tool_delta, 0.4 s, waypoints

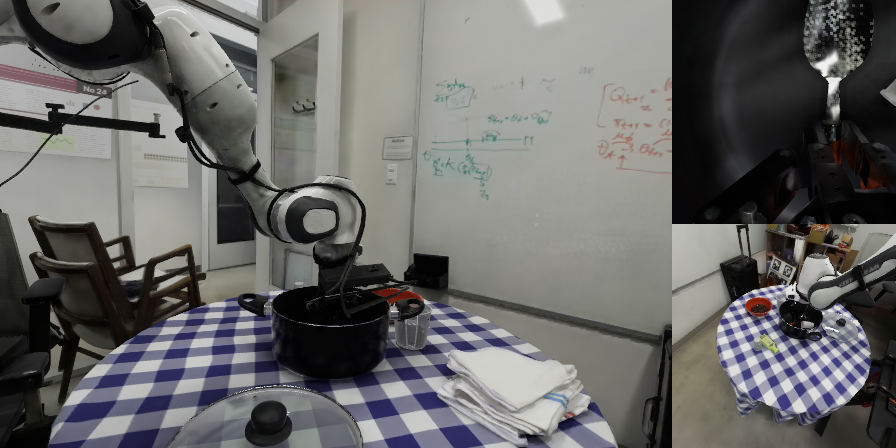R 8 315 679, 3 100 2, -93 3 -36, 14. Camera 338, 0 10 99, 100 -3 0

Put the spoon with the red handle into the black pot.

R504496499502502502486
